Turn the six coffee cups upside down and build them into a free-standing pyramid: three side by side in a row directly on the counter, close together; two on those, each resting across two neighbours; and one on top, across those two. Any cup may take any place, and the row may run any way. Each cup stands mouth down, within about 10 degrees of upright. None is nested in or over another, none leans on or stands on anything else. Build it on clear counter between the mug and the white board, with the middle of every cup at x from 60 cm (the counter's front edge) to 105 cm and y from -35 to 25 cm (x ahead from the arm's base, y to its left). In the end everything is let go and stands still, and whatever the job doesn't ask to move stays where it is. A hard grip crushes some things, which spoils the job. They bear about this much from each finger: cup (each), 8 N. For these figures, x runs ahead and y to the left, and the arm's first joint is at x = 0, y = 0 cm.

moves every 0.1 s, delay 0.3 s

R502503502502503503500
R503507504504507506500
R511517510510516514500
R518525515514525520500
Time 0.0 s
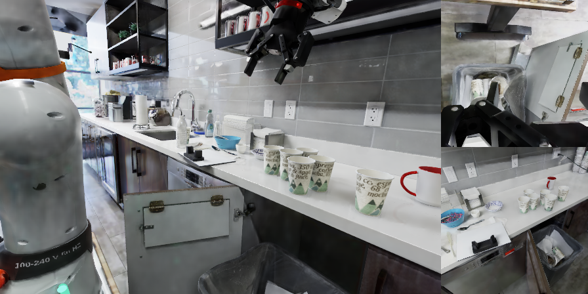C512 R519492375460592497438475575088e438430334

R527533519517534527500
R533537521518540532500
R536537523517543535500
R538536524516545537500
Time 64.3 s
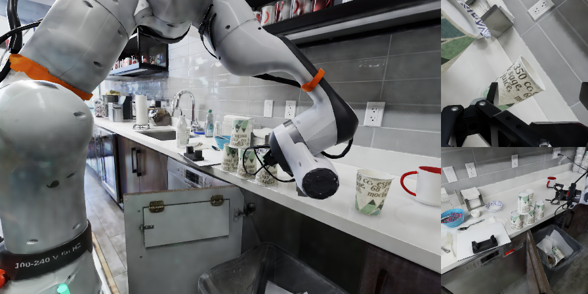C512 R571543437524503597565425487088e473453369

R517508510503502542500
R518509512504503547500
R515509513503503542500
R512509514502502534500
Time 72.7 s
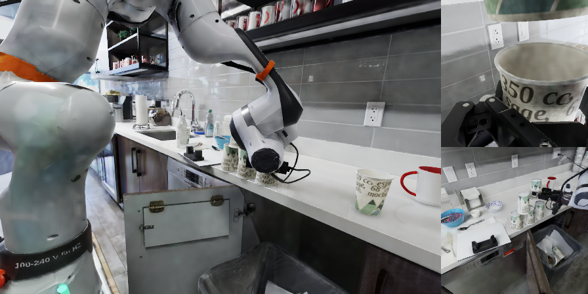C512 R543528460522491597403495522075e453444373

R485493497503500498500
R487492497
R488492497
R488493498
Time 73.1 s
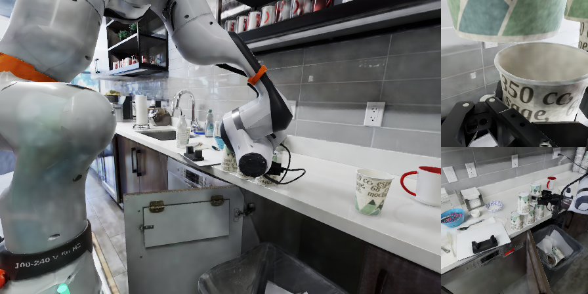C512 R539530460523491597403499523075e452443372

R489494497
R493495497
R497497498
R500498498
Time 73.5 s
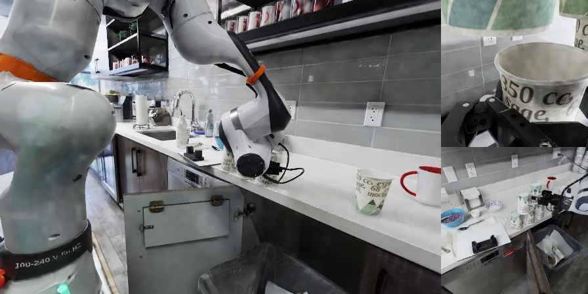C512 R537529460523489597403500523075e452442371

R502500499
R502501500
R502502501
R501502501
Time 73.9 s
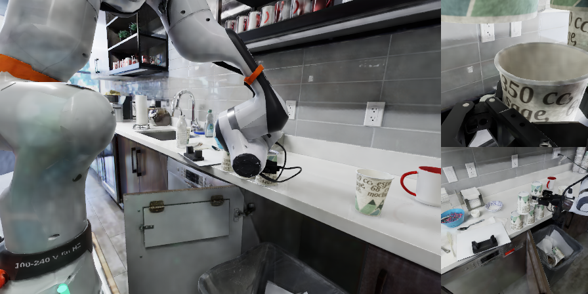C512 R536527459523488597403500523075e451441369

R501502502
R502507501
R503513500
R503519500
R503523501
R503524502
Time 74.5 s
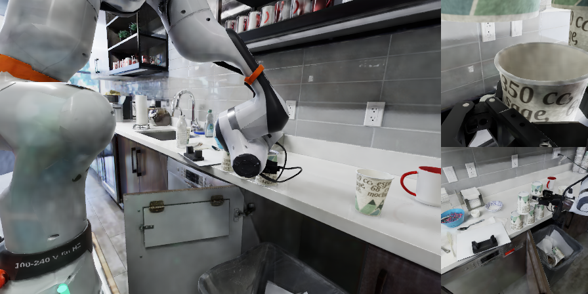C512 R536528458523487596403500523075e452442369

R503523502e501516526
R503519503e499515525
R503516503
R503511504
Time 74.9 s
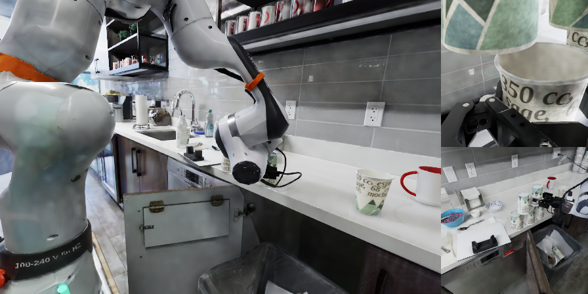C512 R536532458523487596403499523075e453444372

R503507505
R504503505498499500513
R504501505499499500513
R504501505499499500510e492506514
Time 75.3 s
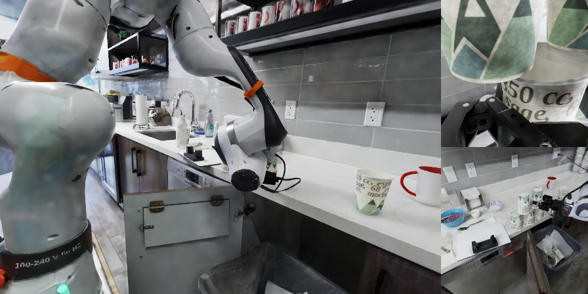C512 R536536457523487596403499524075e454446376

R503502505e492506514
R500503501
R498504497498498501500
R496503487
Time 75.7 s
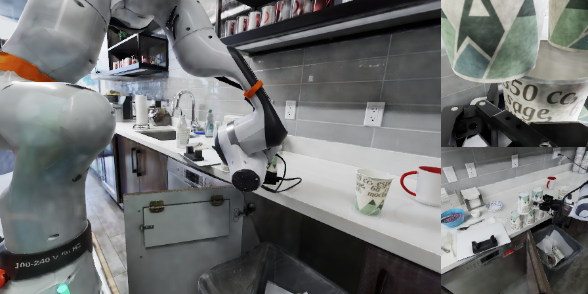C512 R536536457523487596403500524088e453446377

R494500478
R494499464501498506500e499493491
R493499452502497510500e501491486
R500499438505496525500
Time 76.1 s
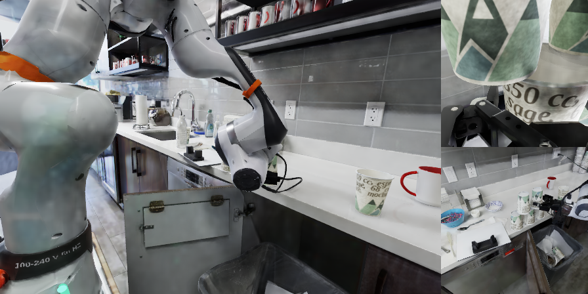C512 R537536457523488597403502523088e452447379

R506500428507494538500
R517500421510493553500
R514497438509495544500
R519497438511495549500
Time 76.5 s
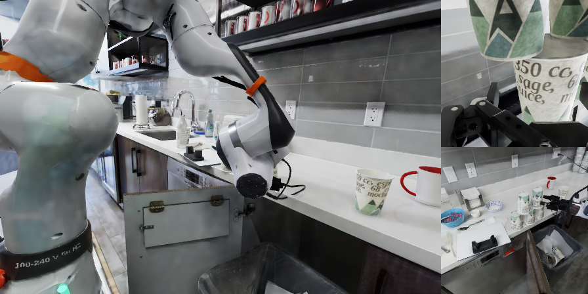C512 R538537445522490597403488521088e453447377

R510497459508495537500
R520499455510494545500
R517499465507494536500
R528501456509494545500e529508483
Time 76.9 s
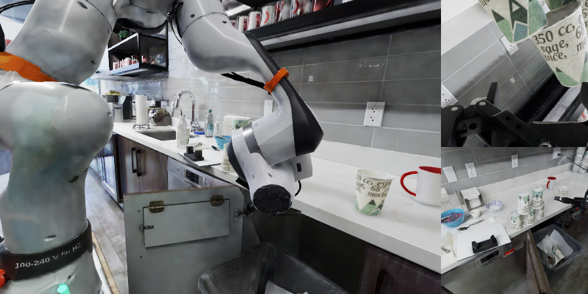C512 R545537425523492597418445515088e460446372

R522503464507494536500
R532506456508494545500
R525507466507494537500
R533509459508493546500
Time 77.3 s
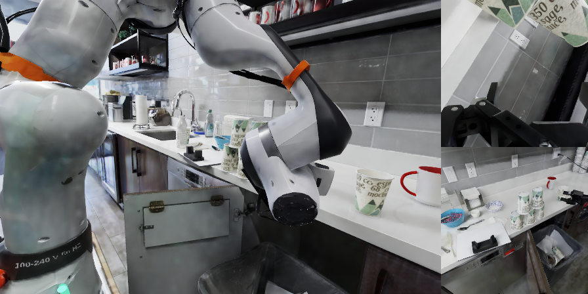C512 R552537413524493597446416507088e465447368

R526509468507494537500
R534509459508494546500
R526509467506494538500
R534509457508494546500
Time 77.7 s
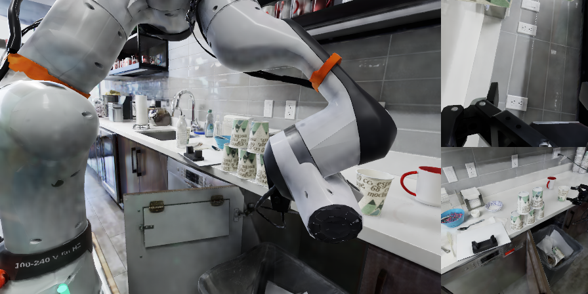C512 R563537400523495597487401498088e474451365

R527507465507495538500
R534508458508495546500e533521471
R526508467507496538500e526516473
R532507460508496546500
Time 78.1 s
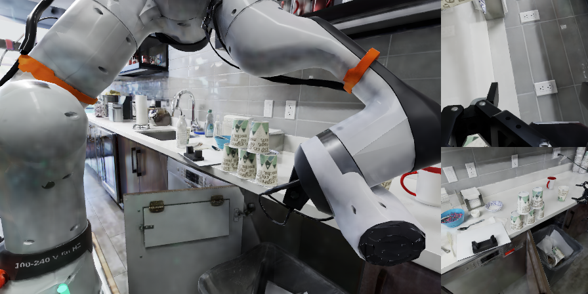C512 R572538390523497597522403492088e481456362

R525505467507496538500
R531507466508497546500
R523507475507497537500
R529509473508498546500
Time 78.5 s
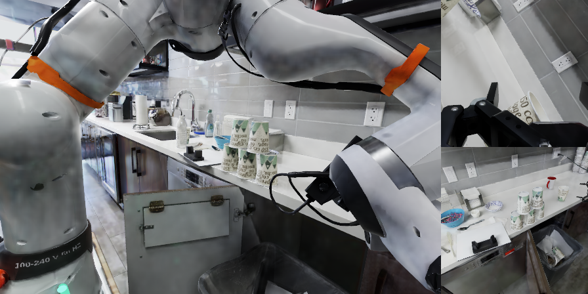C512 R581540380523499597558420486088e488461357

R522508478506498537500
R526508481508499542500
R529508483509500546500
R525508493508500540500
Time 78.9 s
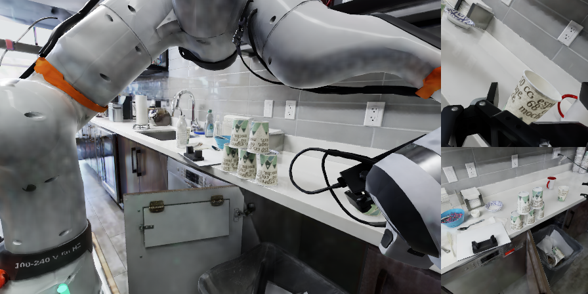C512 R589541373523501597584450481088e493466352

R522508500506501530500
R515507505503501518500
R510505507502502511500
R508502502501502506500
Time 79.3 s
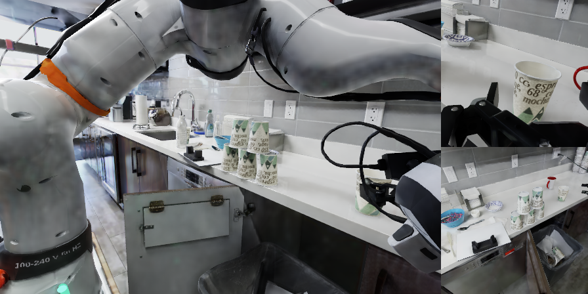C512 R596543370522502598597488479088e497470349

R507500498501502504500
R507499495500502503500
R507499494500502503500
R507499494500502503500
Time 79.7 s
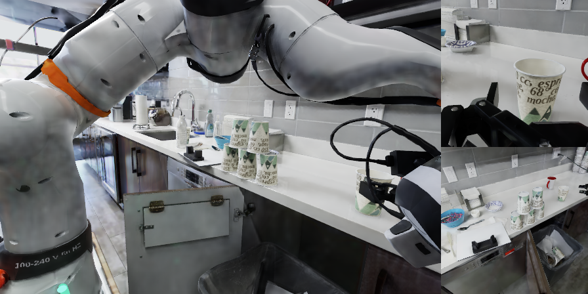C512 R597545374521503598598498479088e498472349

R507500494500503503500
R505499494500502502500
R503498495
R502497497
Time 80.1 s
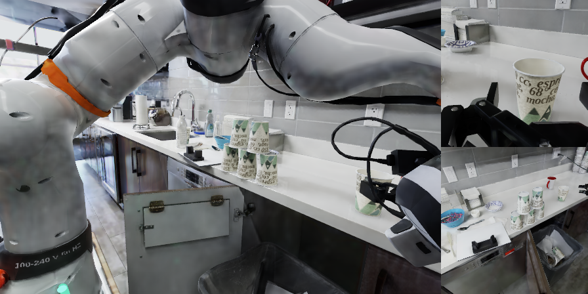C512 R598545373521504598598499479088e498472349

R500497499
R499498500
R498498501
R498498501
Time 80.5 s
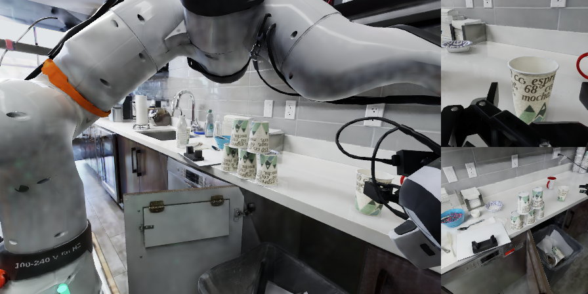C512 R599545372523504597597500477088e498472348

R498499501
R498499501
R498500500
R497501500
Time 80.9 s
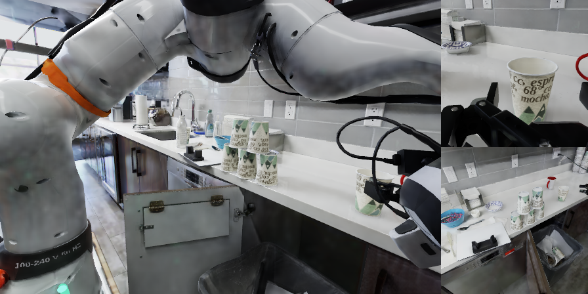C512 R600545372523503597597500477088e498472348

R497502500
R497501500
R498501500
hold
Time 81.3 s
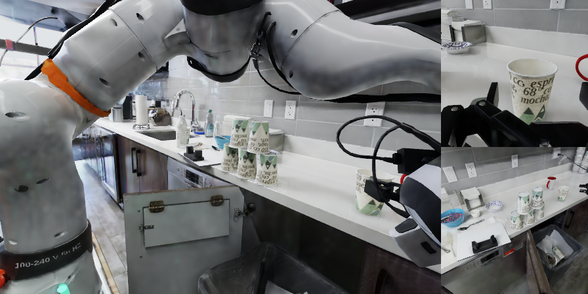C512 R600544372523503597597500477088e498472348

hold
R502505504500502500500
R506509508500503499500
R510516519500503499500
R513520528500504498500
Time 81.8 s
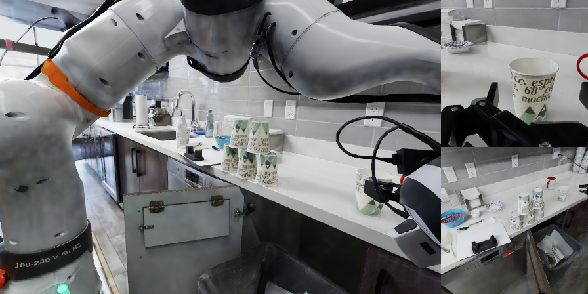C512 R599545372522504597597500478088e498472348

R516523536500504498500
R518526542500505497500
R518527543500504497500
R518526543500504497500
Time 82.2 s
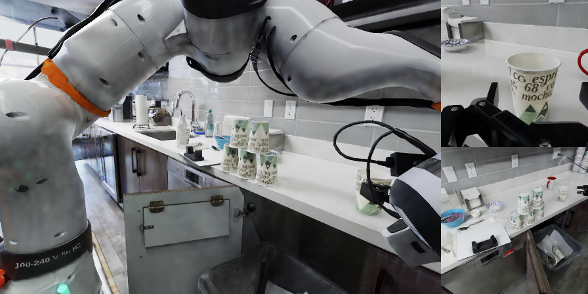C512 R601548377524505597597502476088e498472349

R517522538501503497500
R518517534501502497500
R517513527501502497500
R516510522500502497500
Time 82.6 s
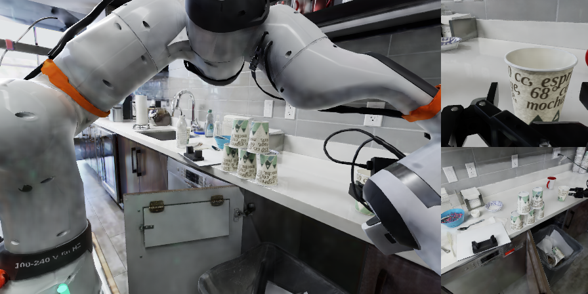C512 R603554390528505596596503472088e497474354

R514507515500501497500
R512505511500501497500
R511505506501501497500
R511506504
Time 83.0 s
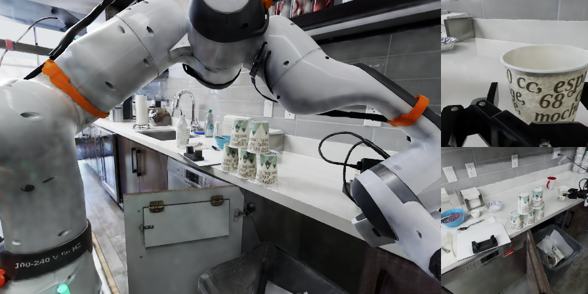C512 R605557399529505596596503471088e497476358

R510507502
R510507502
R510507502
R510506502
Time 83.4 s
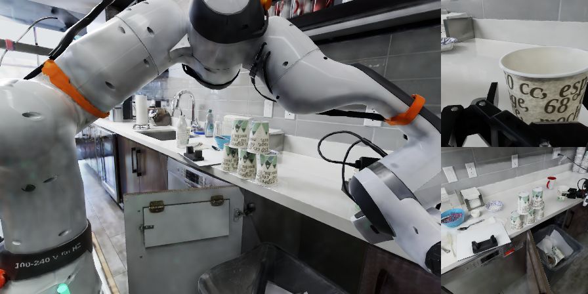C512 R605556400529504596596502471088e497476358

R508507502
R505505502
R502503501
hold
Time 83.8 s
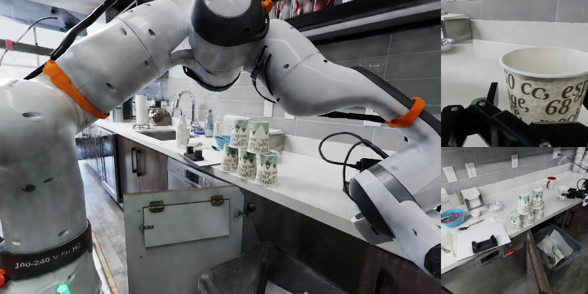C512 R607557400530503595595502470088e498477359

R499497499
R498497499
R498497499
R497498499
